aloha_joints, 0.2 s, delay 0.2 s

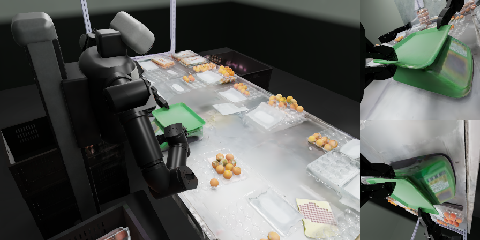R joints -11 -43 52 -122 78 -10 30, 343 55 118, 46 71 -53, -3 61 79, 5. L joints -71 88 -110 -97 -58 -21 26, 386 320 115, 48 -68 -55, -3 62 -79, 6. Camera -179 -940 919, 39 75 -54, 89 -46 0
[-1.244, 1.539, -1.923, -1.698, -1.016, -0.363, 0.448, 0.06, -0.185, -0.749, 0.914, -2.127, 1.369, -0.172, 0.525, 0.06]

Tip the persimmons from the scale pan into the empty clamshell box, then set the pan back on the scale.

[-1.242, 1.530, -1.925, -1.687, -1.010, -0.366, 0.456, 0.20, -0.182, -0.746, 0.915, -2.124, 1.382, -0.162, 0.525, 0.20]
